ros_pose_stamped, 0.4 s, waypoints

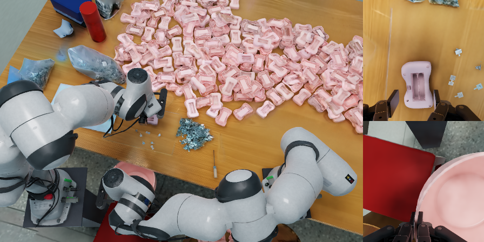R -66 176 -60, -9 0 -100, 99 -12 -9, 7. L 296 103 39, 1 1 -100, -99 13 -1, 58. Camera -264 -29 1292, 39 -2 -92, -2 -100 1
right_pose: {position: {x: -0.0661, y: 0.1764, z: -0.0597}, orientation: {x: -0.749, y: -0.661, z: 0.033, w: 0.032}}
right_gripper: {position: 0.0069}
left_pose: {position: {x: 0.2958, y: 0.1032, z: 0.0387}, orientation: {x: -0.661, y: 0.750, z: -0.002, w: 0.008}}
left_gripper: {position: 0.0579}

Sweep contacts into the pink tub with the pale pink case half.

right_pose: {position: {x: -0.0660, y: 0.1762, z: -0.0600}, orientation: {x: -0.749, y: -0.661, z: 0.032, w: 0.032}}
right_gripper: {position: 0.0000}
left_pose: {position: {x: 0.2930, y: 0.0942, z: 0.0268}, orientation: {x: -0.666, y: 0.746, z: 0.000, w: 0.004}}
left_gripper: {position: 0.0584}
